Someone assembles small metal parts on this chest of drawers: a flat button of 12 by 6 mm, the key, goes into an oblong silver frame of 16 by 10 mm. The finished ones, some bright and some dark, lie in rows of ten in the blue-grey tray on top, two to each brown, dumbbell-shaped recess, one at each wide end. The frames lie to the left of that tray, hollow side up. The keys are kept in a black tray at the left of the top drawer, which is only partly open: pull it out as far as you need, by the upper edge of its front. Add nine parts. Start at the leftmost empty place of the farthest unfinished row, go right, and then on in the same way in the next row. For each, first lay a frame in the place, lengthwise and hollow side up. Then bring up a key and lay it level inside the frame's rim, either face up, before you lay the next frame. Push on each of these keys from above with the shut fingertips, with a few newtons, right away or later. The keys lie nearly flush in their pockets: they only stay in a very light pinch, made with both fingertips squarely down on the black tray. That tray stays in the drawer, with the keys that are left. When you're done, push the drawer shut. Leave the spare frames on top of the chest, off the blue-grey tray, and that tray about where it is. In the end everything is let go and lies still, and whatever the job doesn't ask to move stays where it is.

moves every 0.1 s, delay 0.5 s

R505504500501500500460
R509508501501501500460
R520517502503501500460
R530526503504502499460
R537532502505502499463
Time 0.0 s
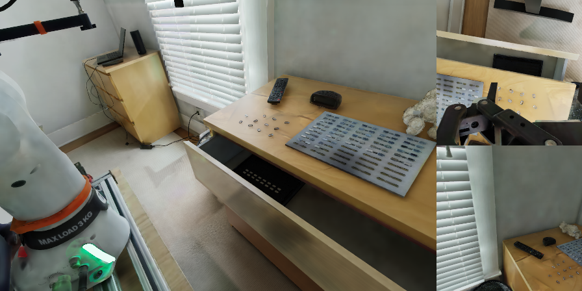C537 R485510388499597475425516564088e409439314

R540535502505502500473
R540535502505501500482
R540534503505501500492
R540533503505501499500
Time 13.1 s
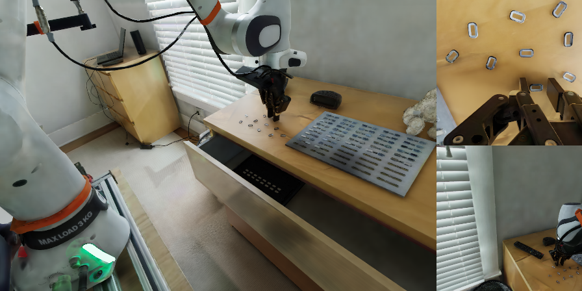C537 R532601409500600499458501591027e459463351

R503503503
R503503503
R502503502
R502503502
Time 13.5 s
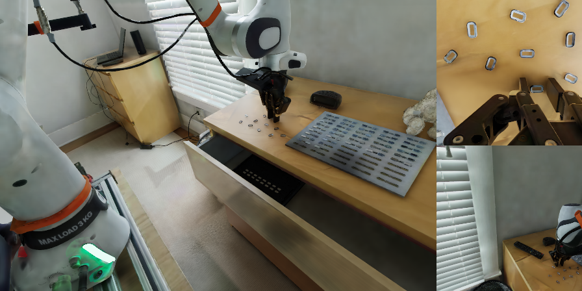C537 R532601409500600499457501590027e459464351

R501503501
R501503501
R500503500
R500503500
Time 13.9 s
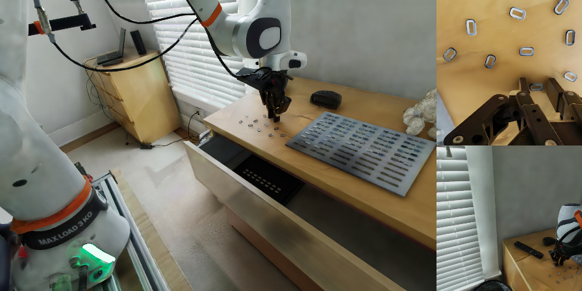C537 R532601409500600500457501590027e459464351

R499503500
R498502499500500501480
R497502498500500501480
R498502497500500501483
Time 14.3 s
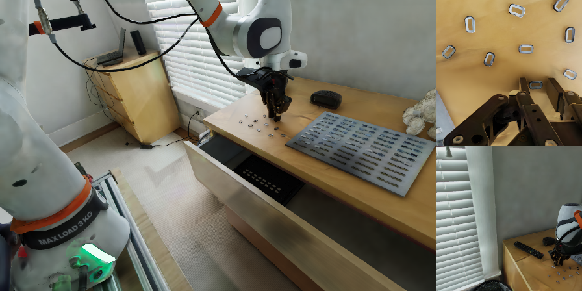C537 R533601410501600500457500590027e459464351

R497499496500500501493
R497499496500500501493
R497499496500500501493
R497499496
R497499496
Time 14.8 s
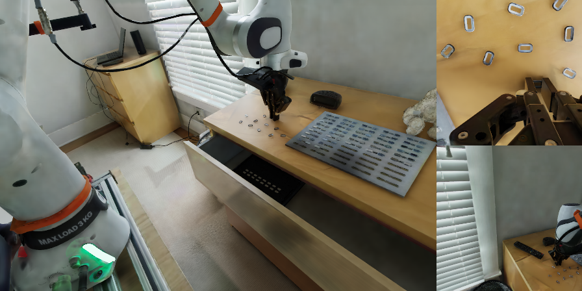C537 R533601410500600500457500590014e459464351

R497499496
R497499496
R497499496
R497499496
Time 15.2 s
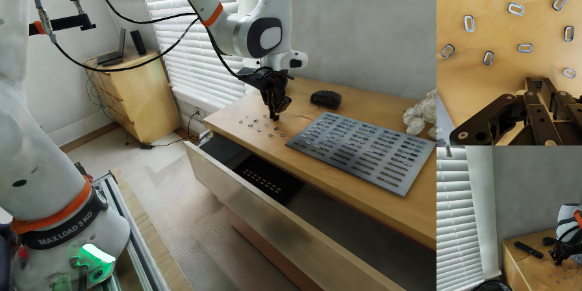C537 R533601410500600501457500590014e459464351

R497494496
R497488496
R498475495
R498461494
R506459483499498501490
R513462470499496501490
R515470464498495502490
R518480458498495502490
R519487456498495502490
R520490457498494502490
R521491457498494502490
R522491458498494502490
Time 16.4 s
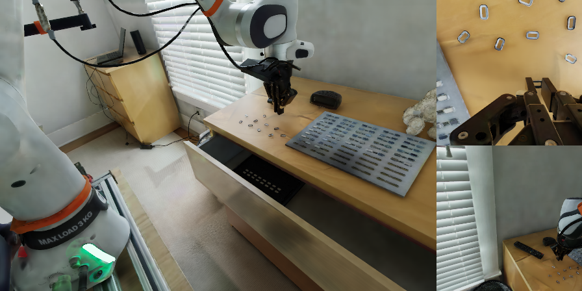C537 R538593406502600502455499589014e459462348

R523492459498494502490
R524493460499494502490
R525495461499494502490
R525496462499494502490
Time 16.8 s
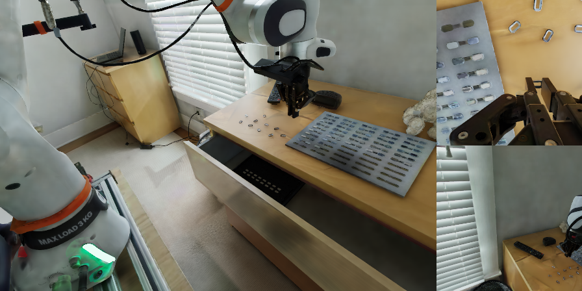C537 R547593394502600501450500587014e461461343

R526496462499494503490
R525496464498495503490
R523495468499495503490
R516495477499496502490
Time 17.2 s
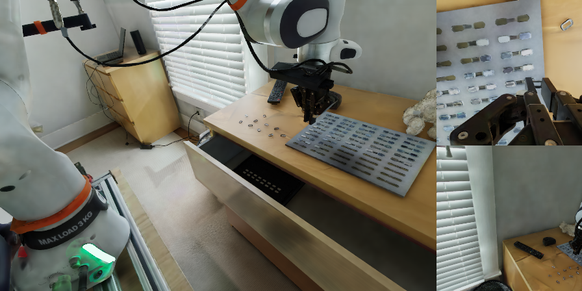C537 R555592381502600501445500583014e464462339

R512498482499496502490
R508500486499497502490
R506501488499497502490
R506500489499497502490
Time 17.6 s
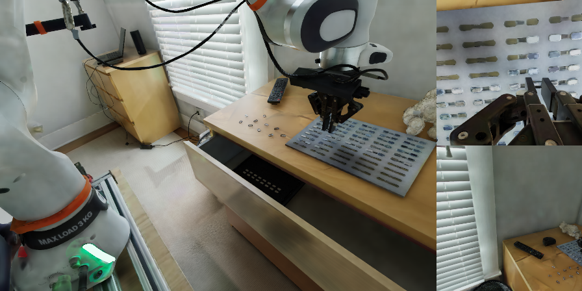C537 R564593370502600501440500580014e468464336

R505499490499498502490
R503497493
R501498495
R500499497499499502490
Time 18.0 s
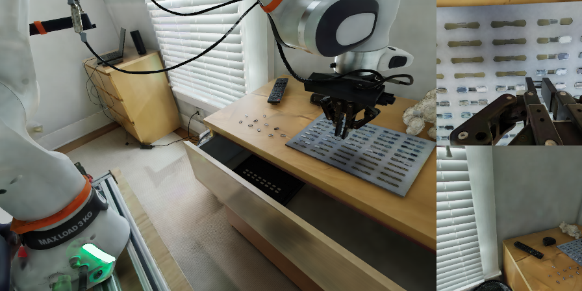C537 R568595365502600501438500578014e471466334

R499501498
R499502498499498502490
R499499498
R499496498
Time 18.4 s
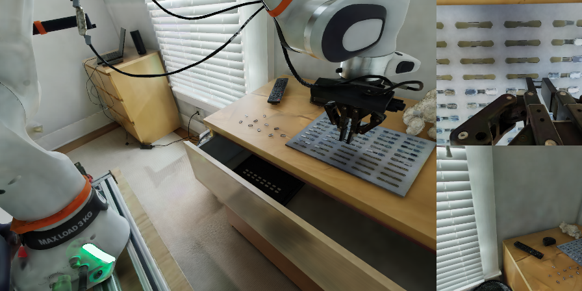C537 R569596363501600501436500577014e473467334

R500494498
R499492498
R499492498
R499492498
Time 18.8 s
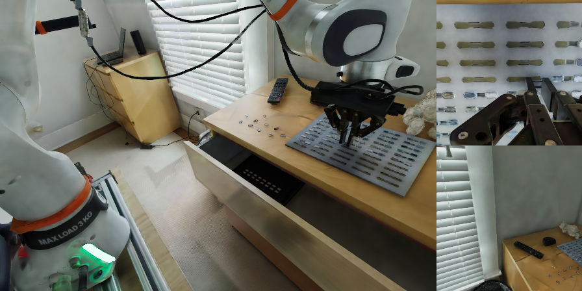C537 R569599363500600500435500576014e474468334

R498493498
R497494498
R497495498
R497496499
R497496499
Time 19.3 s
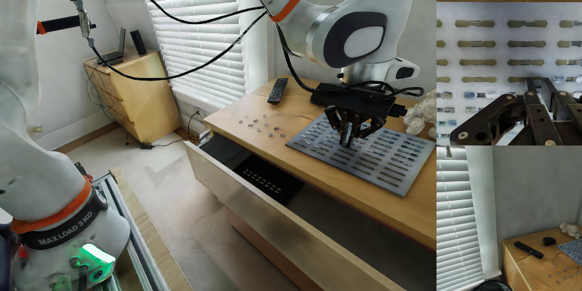C537 R570599363501600500435500576014e474469334

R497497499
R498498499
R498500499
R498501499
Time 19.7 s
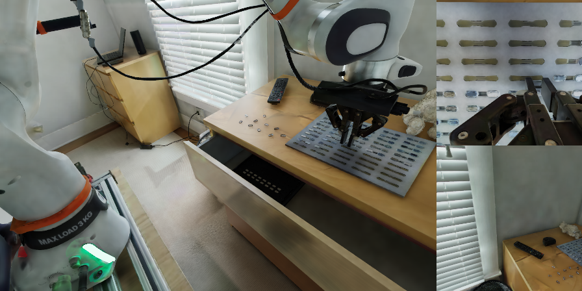C537 R570598362500600500435500576014e474469334

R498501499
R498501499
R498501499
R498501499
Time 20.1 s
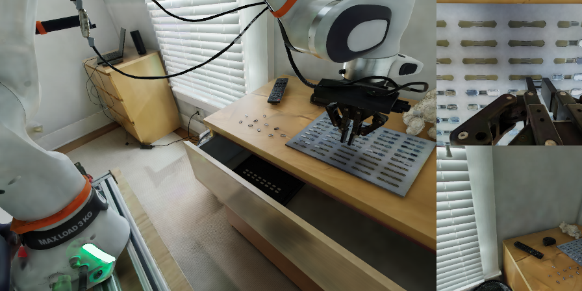C537 R570597362499600500435500576014e474468334

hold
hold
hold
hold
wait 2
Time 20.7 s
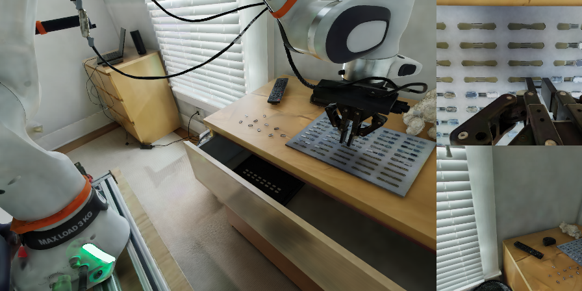C537 R569598362499600500435500576014e474468334

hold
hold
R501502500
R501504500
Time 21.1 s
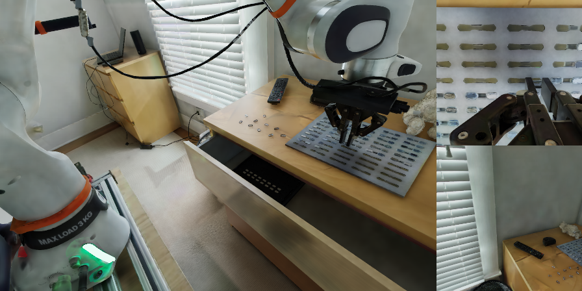C537 R569597362499600500435500576014e473468334

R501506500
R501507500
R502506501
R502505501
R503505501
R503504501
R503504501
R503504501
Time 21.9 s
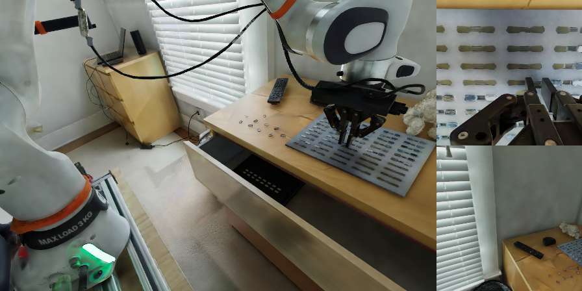C537 R568598362499600500435500576014e473468334

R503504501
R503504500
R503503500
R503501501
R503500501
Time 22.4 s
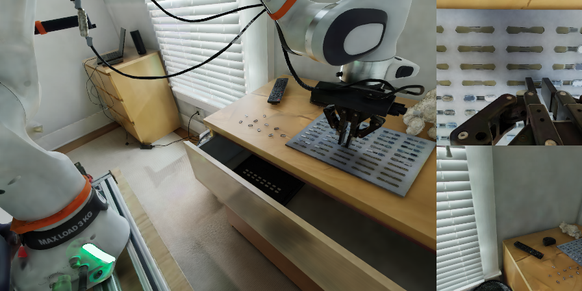C537 R568598362499600500435500576014e473468334

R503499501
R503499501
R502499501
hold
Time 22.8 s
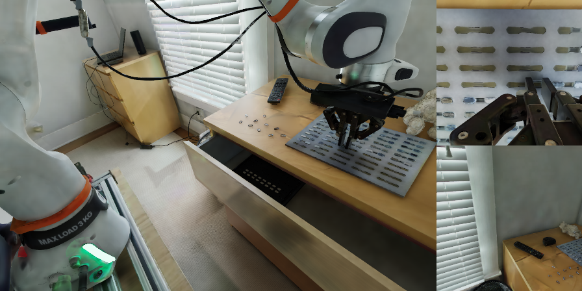C537 R568599362499600500435500576014e474469334

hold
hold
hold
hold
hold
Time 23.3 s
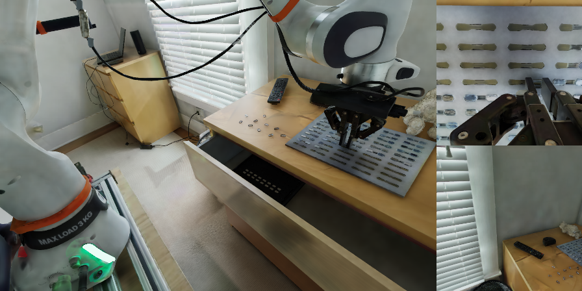C537 R569599362500600500435500576014e474469334

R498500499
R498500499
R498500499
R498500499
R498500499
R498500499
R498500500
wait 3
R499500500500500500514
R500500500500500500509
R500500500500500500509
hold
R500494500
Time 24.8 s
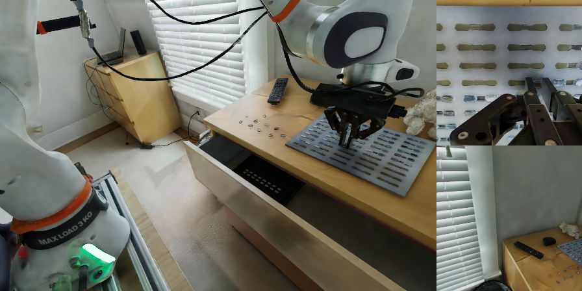C537 R569599362499600500435500576014e474469334

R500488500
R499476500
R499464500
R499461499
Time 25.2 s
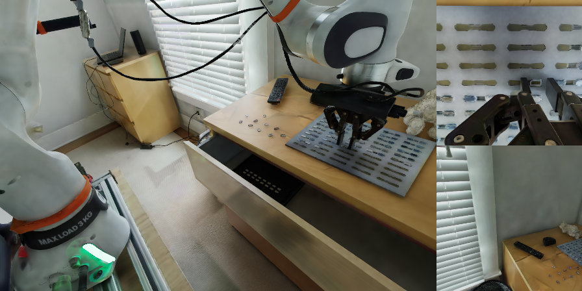C537 R569599362499600500435500576023e474469334

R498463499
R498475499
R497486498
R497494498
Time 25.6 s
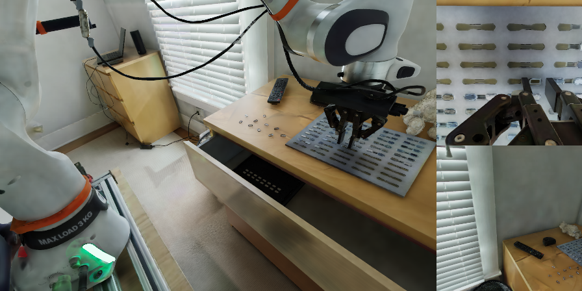C537 R569596362499600500435500576023e473468333

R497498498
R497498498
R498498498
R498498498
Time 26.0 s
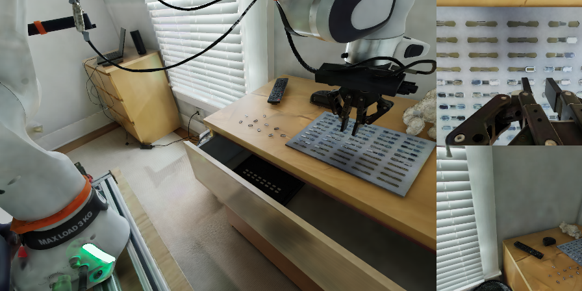C537 R569588363499600500435500576023e470464333

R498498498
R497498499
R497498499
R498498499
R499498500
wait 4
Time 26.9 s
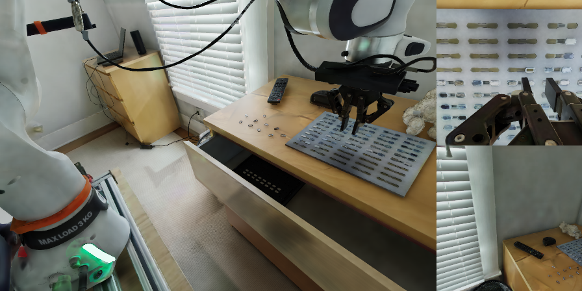C537 R569588362499600500435500576023e470464332

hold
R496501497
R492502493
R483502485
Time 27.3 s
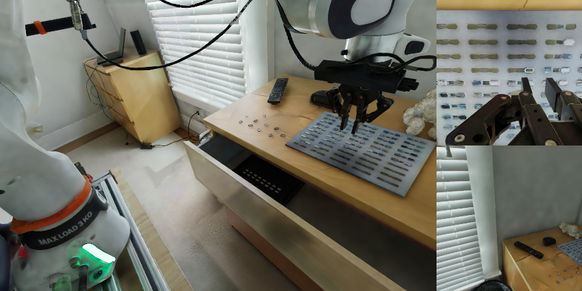C537 R569587362499600500435500576023e469463332

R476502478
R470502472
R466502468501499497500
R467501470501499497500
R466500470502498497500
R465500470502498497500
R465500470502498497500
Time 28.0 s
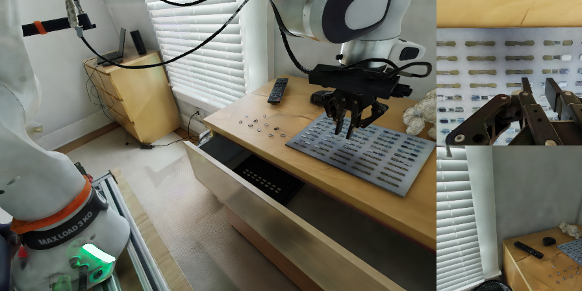C537 R563588358497600499436499577023e467461331

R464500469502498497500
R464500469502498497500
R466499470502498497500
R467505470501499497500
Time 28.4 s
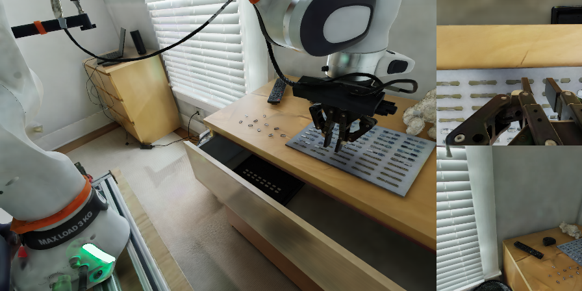C537 R552590348497600499437499577023e461455327

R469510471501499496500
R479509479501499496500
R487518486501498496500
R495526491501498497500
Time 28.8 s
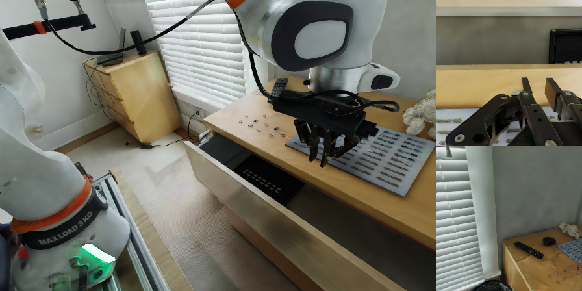C537 R540591339496600499437499577023e454450323

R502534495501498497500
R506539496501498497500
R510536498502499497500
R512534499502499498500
